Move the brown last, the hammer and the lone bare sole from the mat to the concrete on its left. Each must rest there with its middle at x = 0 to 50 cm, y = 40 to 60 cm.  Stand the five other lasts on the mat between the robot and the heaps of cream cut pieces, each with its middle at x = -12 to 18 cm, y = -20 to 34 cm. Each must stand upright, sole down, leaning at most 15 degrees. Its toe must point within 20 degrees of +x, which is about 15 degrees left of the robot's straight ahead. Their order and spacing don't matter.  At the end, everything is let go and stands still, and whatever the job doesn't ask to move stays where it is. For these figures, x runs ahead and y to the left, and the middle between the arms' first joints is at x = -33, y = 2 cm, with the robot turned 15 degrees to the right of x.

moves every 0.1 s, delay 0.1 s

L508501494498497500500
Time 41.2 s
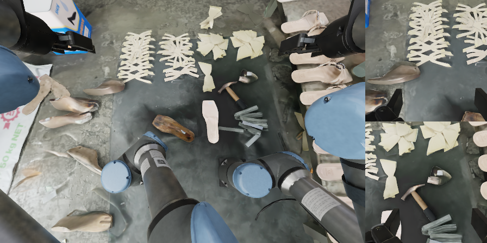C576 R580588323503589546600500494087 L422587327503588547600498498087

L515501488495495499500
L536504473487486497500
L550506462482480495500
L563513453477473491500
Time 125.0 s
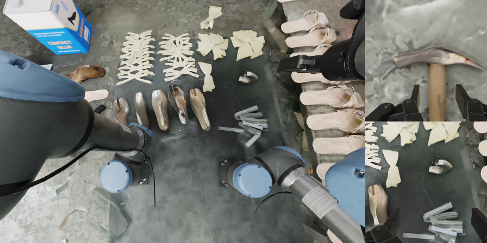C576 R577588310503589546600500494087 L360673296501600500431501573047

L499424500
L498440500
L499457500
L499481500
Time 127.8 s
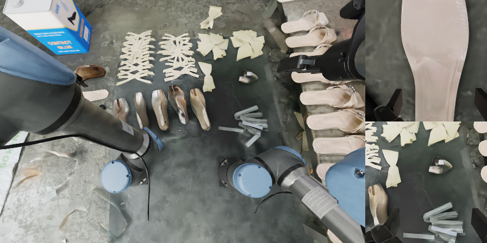C576 R577588310503589546600500494087 L360685335500600500477500597088

L500519499
L500512499
L500507499
L500503500500500499493
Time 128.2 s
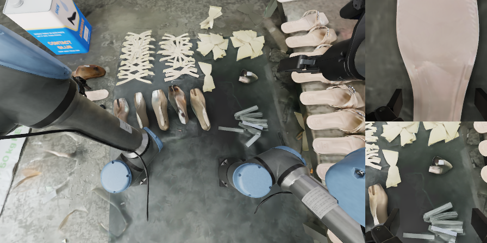C576 R577588310503589546600500494087 L360690335500600500476500597088

L500501500500499499493
L500500500500500500493
hold
L499499500501500500460
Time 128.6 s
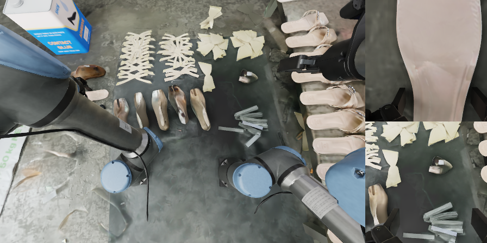C576 R577588310503589546600500494087 L360690335500600499476501597080

L500498500501500500460
L500498500500500500460
L500498500500500500460
L500499500500500500460
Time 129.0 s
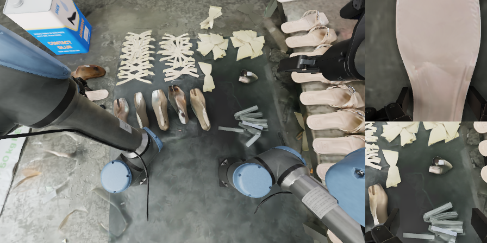C576 R577588310503589546600500494087 L360690335500600500476500597074

L499500500500500500460
L499500500
hold
hold
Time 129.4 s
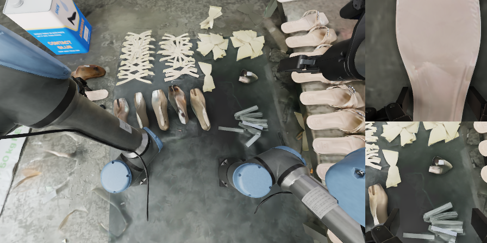C576 R577588310503589546600500494087 L360690335500600499476501597074

hold
L501499500
L501497500
L504494500500499500490
L506492499500498500490
L508495499500497500490
L510500498500497500490
L508503499
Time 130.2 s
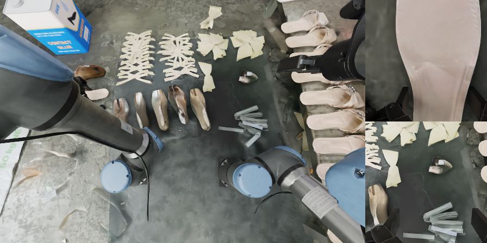C576 R577588310503589546600500494087 L362688335500600499473501596074

L505503499
L502502499
L502502499
L501501500500499500515
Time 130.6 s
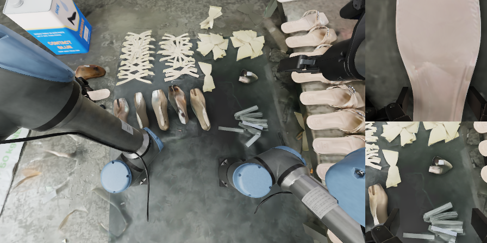C576 R577588310503589546600500494087 L364689334500600500472500596074

L501500500500499500515
L501500500500499500515
L501501499500500500511
hold
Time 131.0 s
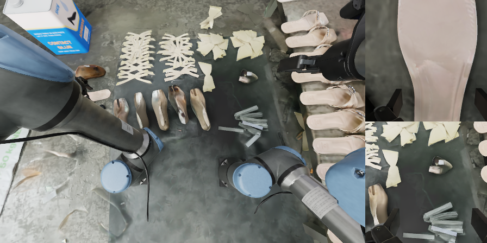C576 R577588310503589546600500494087 L364689334500600500472500596088

hold
hold
hold
L500490500
L500481500
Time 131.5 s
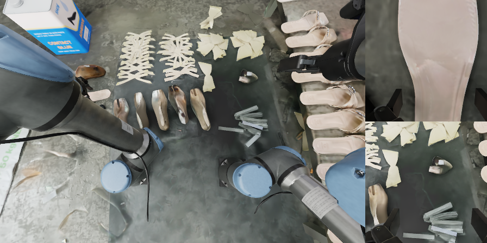C576 R577588310503589546600500494087 L364689334500600500472500596088

L499456501
L499439501
L498424501
L499423501
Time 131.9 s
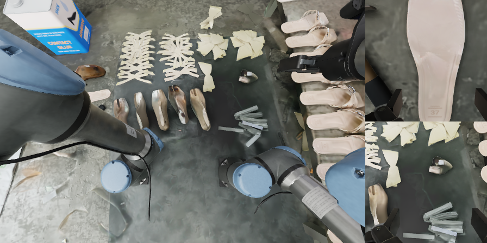C576 R577588310503589546600500494087 L364673334500600499472501596088

L499439501
L499456500
L499480500
L499490501
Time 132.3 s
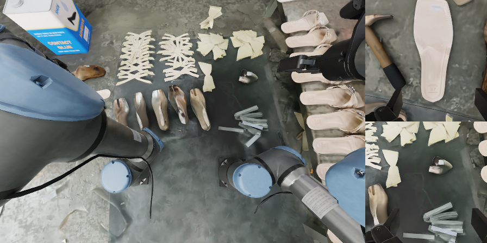C576 R577588310503589546600500494087 L364653334500600500472500596088

hold
hold
hold
hold
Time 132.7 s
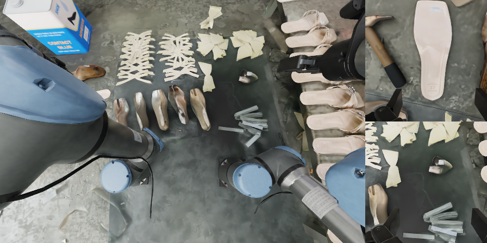C576 R577588310503589546600500494087 L364651334500600500471500596088

hold
hold
hold
hold
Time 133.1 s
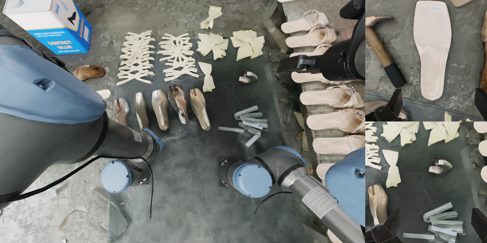C576 R577588310503589546600500494087 L364651334500600500472500596088

hold
hold
hold
hold
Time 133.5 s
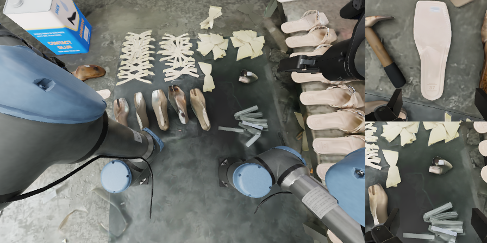C576 R577588310503589546600500494087 L364651334500600500472500596088

done
